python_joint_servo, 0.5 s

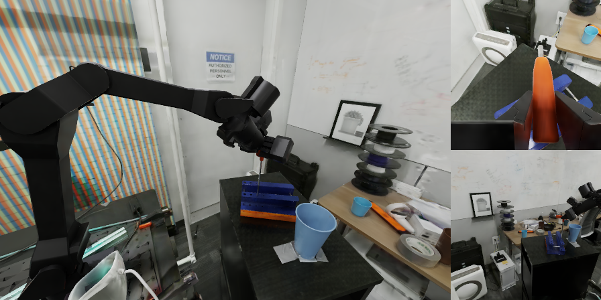R joints -5 104 89 -27 -21 -18, 509 21 245, 71 31 -64, 39 -92 -1, 15. Camera 200 -313 453, 43 80 -42, 88 -48 -1
arm.servo_j([-0.083, 1.823, 1.551, -0.477, -0.375, -0.312])
arm.gripper.move(0.015)

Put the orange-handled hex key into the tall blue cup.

arm.servo_j([-0.154, 1.874, 1.844, -0.719, -0.376, -0.313])
arm.gripper.move(0.000)
